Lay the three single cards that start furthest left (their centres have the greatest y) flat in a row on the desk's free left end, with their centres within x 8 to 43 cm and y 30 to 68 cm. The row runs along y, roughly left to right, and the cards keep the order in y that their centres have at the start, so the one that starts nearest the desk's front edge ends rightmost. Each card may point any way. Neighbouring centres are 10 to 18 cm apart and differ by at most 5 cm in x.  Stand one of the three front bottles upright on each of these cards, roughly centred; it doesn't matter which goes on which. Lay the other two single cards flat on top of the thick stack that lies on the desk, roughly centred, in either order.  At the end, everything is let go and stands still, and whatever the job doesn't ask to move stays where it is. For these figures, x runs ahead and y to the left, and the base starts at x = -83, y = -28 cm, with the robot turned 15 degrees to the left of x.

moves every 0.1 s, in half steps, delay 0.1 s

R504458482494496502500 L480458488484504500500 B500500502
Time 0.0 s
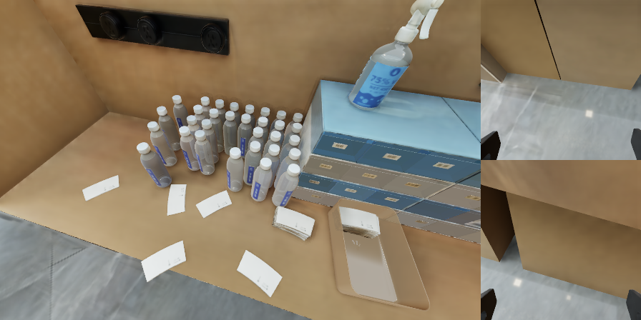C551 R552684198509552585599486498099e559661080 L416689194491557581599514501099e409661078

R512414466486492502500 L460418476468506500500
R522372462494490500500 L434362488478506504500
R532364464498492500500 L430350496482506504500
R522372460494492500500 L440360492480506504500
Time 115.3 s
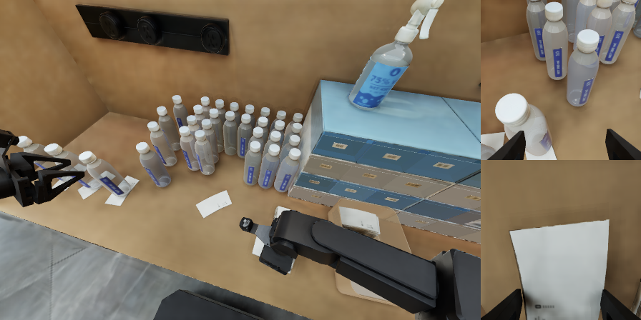C551 R527634275498600497541503591059e586554237 L401589309545553572585499447061e335546212

R559496573505498497500
R556496572505498497500
R551498567503500497500
R548500564503502497500
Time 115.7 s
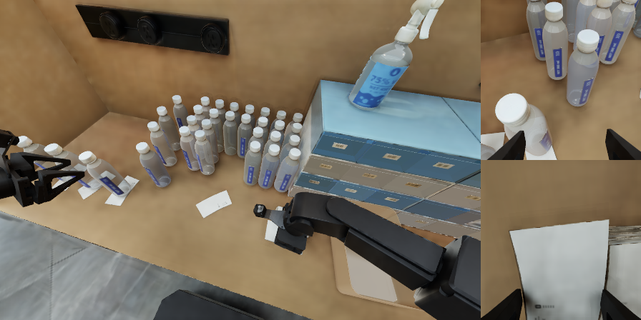C551 R537634286498600498536503593059e586554237 L401589309545553572585499447061e335546212

R528502544
R522504537
R521506532
R521508532
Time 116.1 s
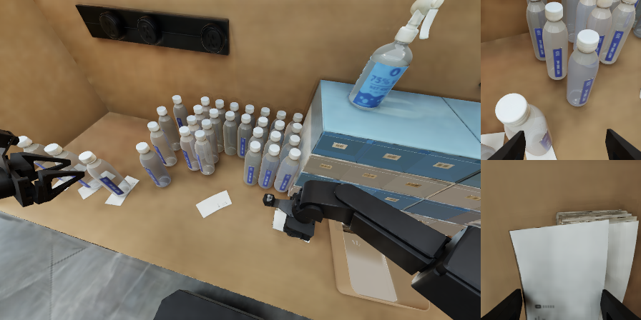C551 R541633293499600499536501593059e586554238 L401589309545553572585499447061e335546212

R517514524
R513520519
R511520520
R510518516
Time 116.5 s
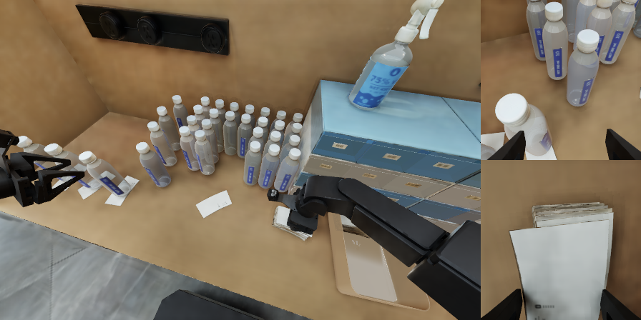C551 R544634296499600499537501593059e585555239 L401589309545553572585499447061e335546212

R507518512
R504522507
R502526506
R502524506
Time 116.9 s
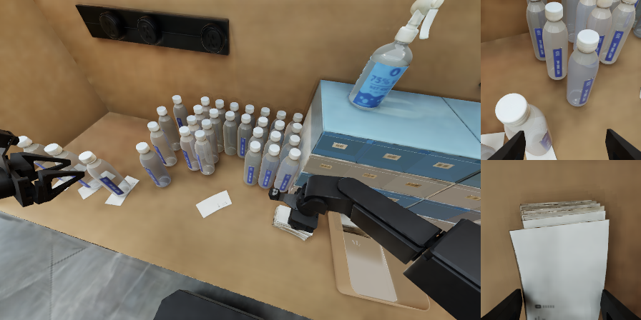C551 R545636297499600500537501593059e584556240 L401589309545553572585499447061e335546212

R502516506
R502510506
R502508506
R502508506
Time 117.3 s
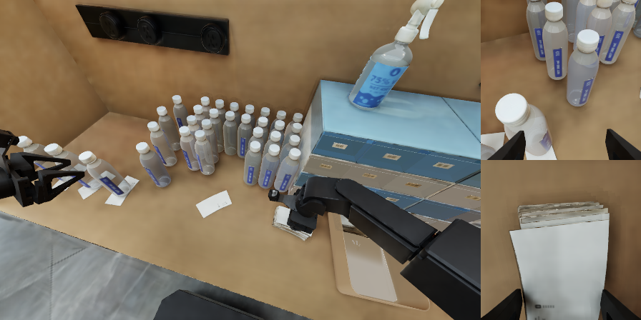C551 R545638297499600500537501593059e584557240 L401589309545553572585499447061e335546212

R499508504
R501506502
hold
hold
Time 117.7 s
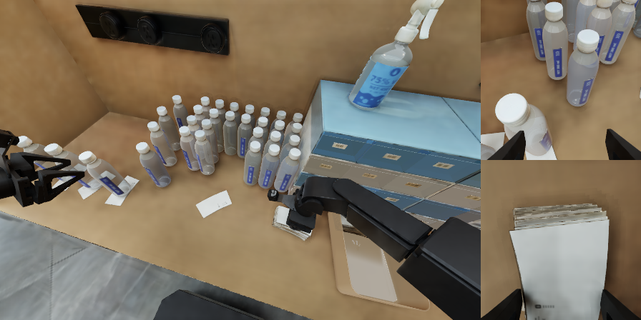C551 R545639297500600499537501593059e584557241 L401589309545553572585499447061e335546212

hold
hold
R500500500500498500517
R500500500500498500517
R498500501500500500511
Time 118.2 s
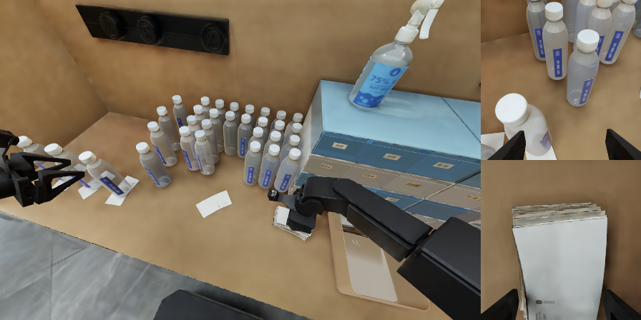C551 R545639297500600499536501593074e584557241 L401589309545553572585499447061e335546212

hold
hold
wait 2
R496474499
R490448501500496500500
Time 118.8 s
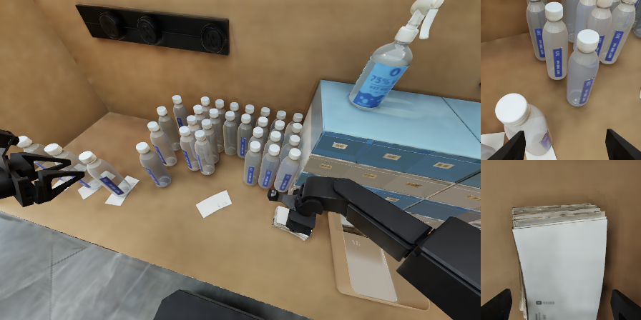C551 R545638297500600498537501593075e583556242 L401589309545553572585499447061e335546212

R463450510502486499500
R439460520506478500500
R420484517502472501500
R426490518502474501500
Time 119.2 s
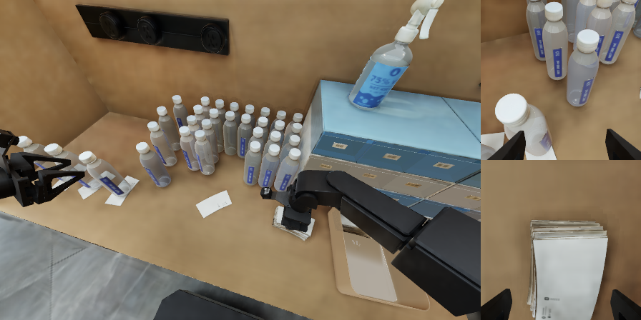C551 R536634298501600497524502597075e578554245 L401589309545553572585499447061e335546212

R431490520504476501505
R435494519502478501505
R432498518502476501500
R431500520502476501500
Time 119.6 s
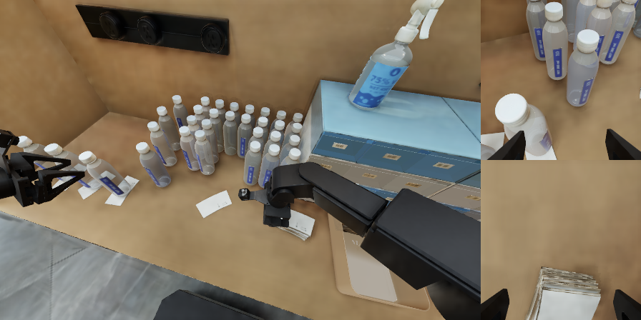C551 R523633301501600499506501600079e569554252 L401589309545553572585499447061e335546212

R430498519501478502500
R433498520502478501500
R433498520502478501505
R430498519501478502505
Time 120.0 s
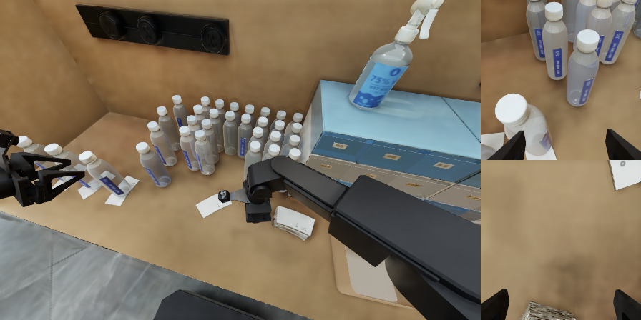C551 R509634304501600498489502599081e558555259 L401589309545553572585499447061e335546212

R431498520502478501500
R431498520502478501500
R432498518501478502500
R431498520502478501500e442524524
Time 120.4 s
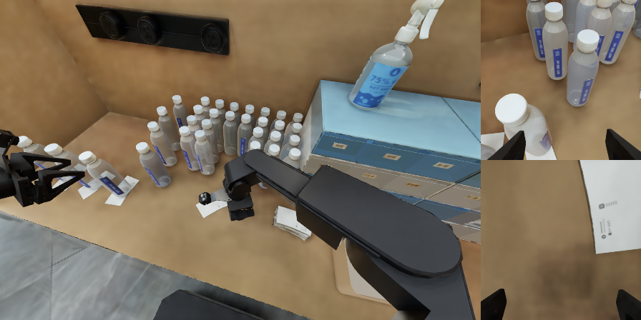C551 R496635306502600498471502596084e547558264 L401589309545553572585499447061e335546212

R457496516502488501500e468520513
R460498513499492504500
R464496514501488502500
R460494519503490503500
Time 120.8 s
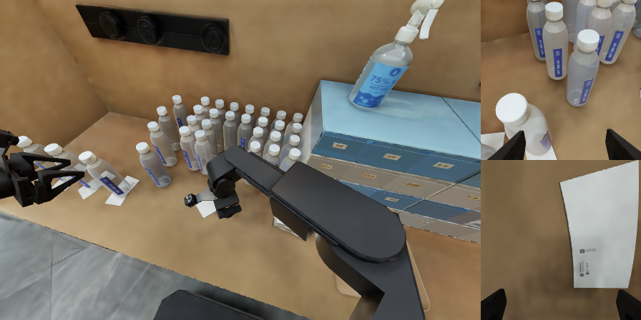C551 R488635309503600499461502592084e539561267 L400589309545553572585499447061e335546212

R465494507501492504500
R477496508501496502506
R484496510501496502506
R482496511502496501500
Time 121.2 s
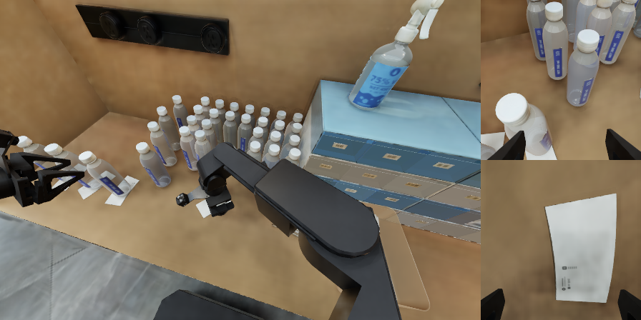C551 R482635310502600499456502590089e533562269 L400589309545553572585499447061e335546212

R476496504501494502500
R478498504501494502500
R484496508501496502500
R483496505501496502500
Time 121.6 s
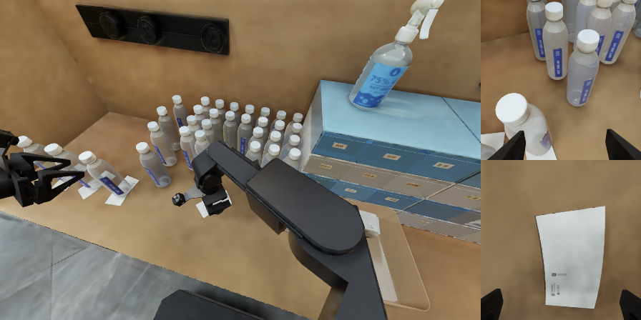C551 R479636310502600499451502587089e530563269 L400589309545553572585499447061e335546212

R483496507
R488496503
R495496503
R499496504
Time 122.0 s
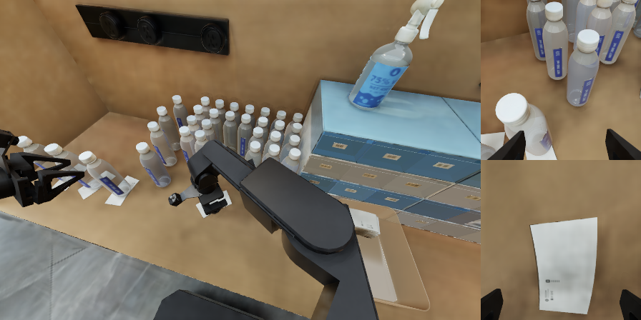C551 R477636311502600500450501587089e528563270 L400589309545553572585499447061e335546212

R499496502
R498496501
R498496501
hold
hold
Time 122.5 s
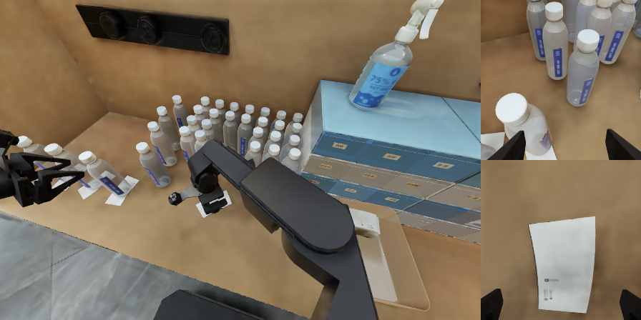C551 R476635311501600500451501587089e528564270 L400589309545553572585499447061e335546212

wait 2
R500518500500498500500
R498538501
R493550496
R493548498
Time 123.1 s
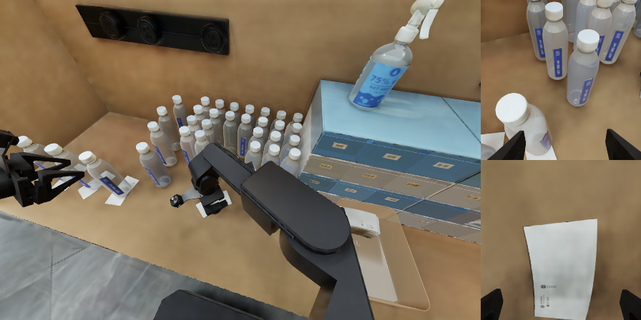C551 R477642311502600500450501586089e528568270 L400589309545553572585499447061e335546212

R492528500
R492516500
R497510503
R496514501
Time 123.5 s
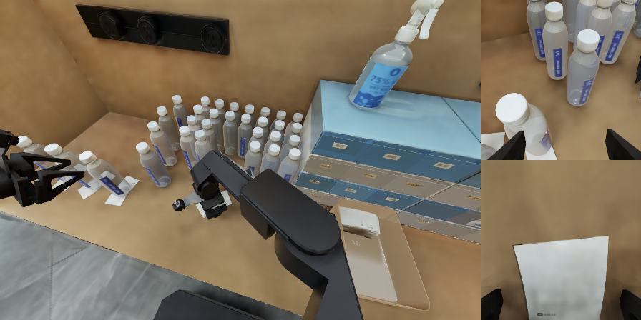C551 R476645311501600500449500586089e528572270 L400589309545553572585499447061e335546212

R498514499498500501495e492496500
R497514497498500501495e490494501
R498510499499500498490
R498510499501500498490
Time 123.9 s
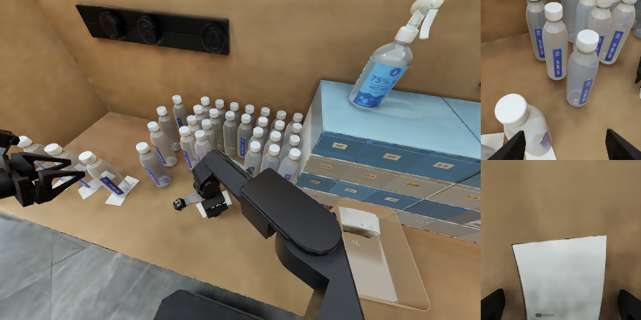C551 R476645311499600499449500586082e528572270 L401589309545553572585499447061e335546213

R498510499501500498490
R498510499499500498490
R499510498499500498490
R498508499501500498490
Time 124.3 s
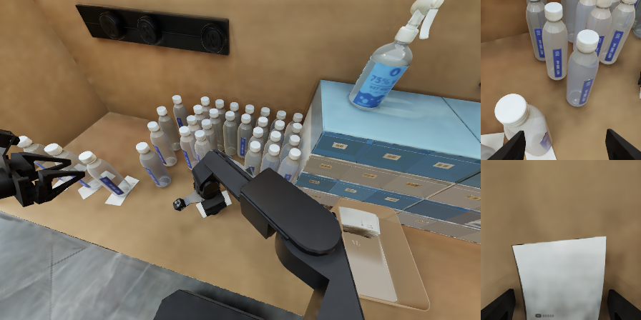C551 R476645311499600499449500586066e528572270 L401589309545553572585499447061e335546213

R498508499501502498490
R499508496499500498490
R501510498499500498490
R499510496499500498495
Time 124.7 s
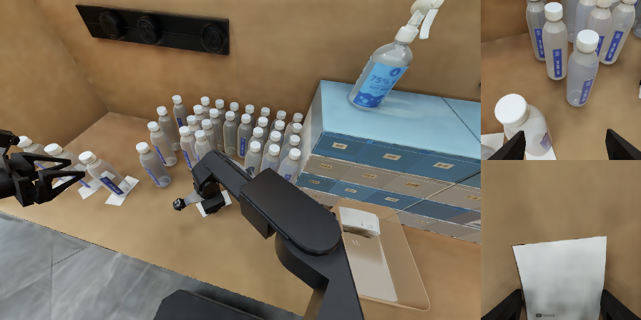C551 R476645312499600500449499586059e528572270 L401589309545553572585499447061e335546213

R499510496498500499495
R499484496498500499495
R499458496499500498505
R503436503
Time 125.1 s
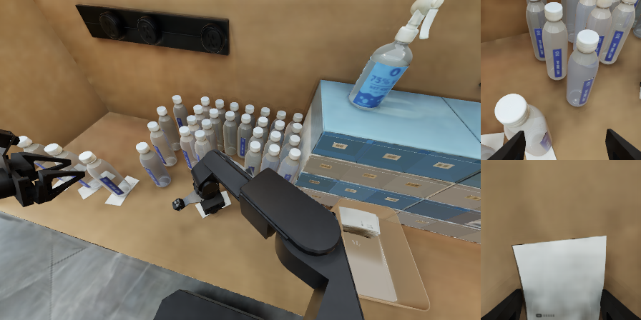C551 R476645310499600497450502587059e527569270 L401589309545553572585499447061e335546213

R503416510506498498500
R506444509
R507478504
R503496497
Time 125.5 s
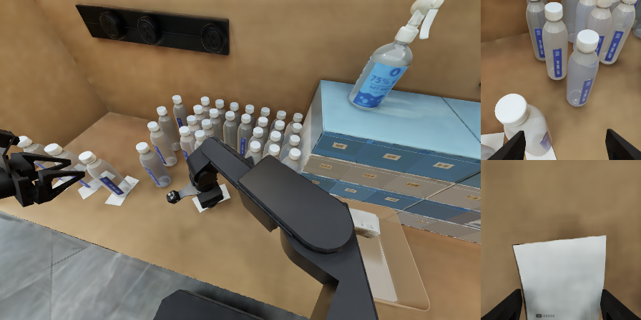C551 R475634311499600500450499587059e527562270 L401589309545553572585499447061e335546212

R501496498
R504496499
R502496499
hold
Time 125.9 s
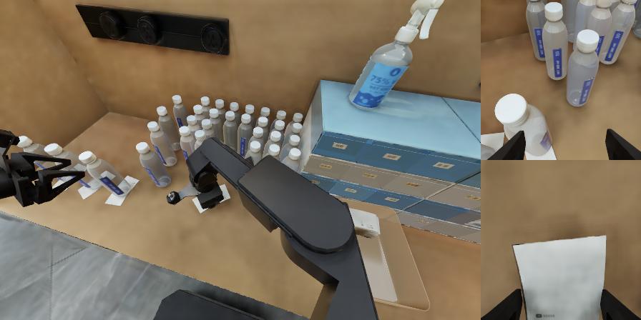C551 R475634311500600500449500586059e527562270 L401589309545553572585499447061e335546212

R502496501
R502496501
R502496501
R502496501
R503496503
R501496502
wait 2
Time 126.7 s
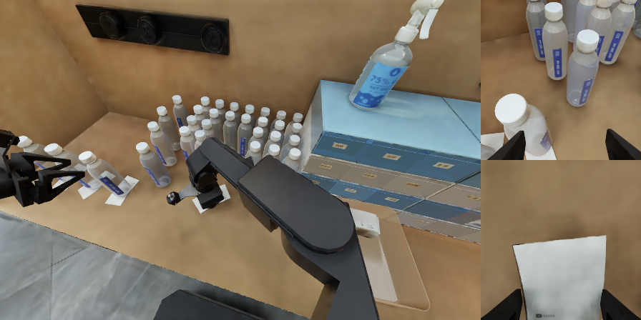C551 R475634311500600500449500586059e528561269 L401589309545553572585499447061e335546212

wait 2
R528500497500512500500
R554500492500524500500
R580500489501526496500
R574500484499524496500
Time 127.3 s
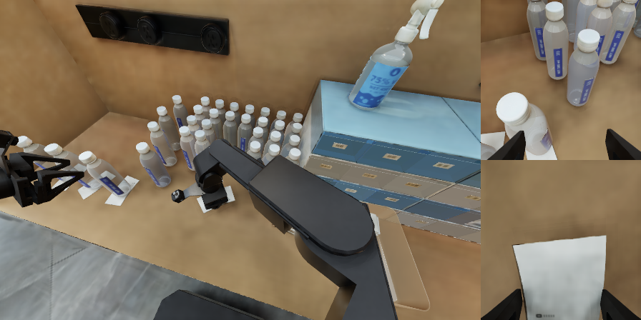C551 R484634311500600500463499593059e535559268 L400589308545553572585499447061e335546212

R563502479498522499500
R558502478498524501500
R565502481500524500500
R568500482499524498500
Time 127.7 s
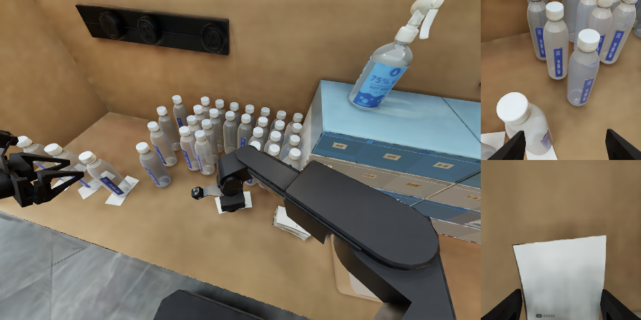C551 R497634308500600500482500598059e548556264 L400589309545553572585499447061e335546212

R563498479498524501500
R561500482500524500500
R561500482500526500500
R563500481498526501500
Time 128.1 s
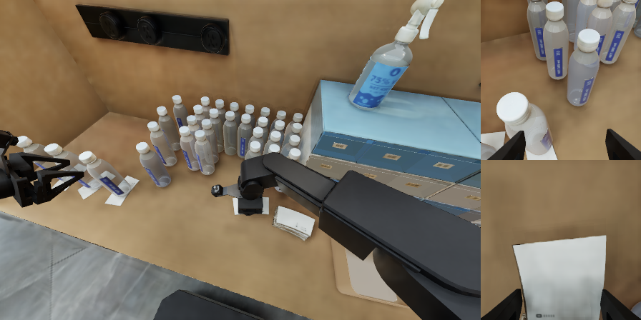C551 R511634306500600500503500600059e560555258 L400589309545553572585499447061e335546212

R561498482498524501500
R562500484499524498500
R562500484500526500500
R561500482500526500500
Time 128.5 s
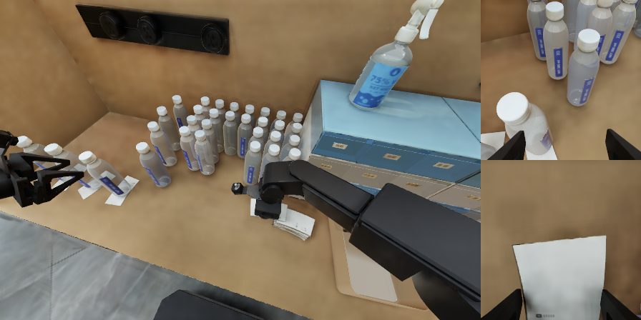C551 R524633303500600500522500597059e570554252 L400589309545553572585499447061e335546212

R560500484500522500500
R552500486498516501500
R528500490498508501500
R525502493
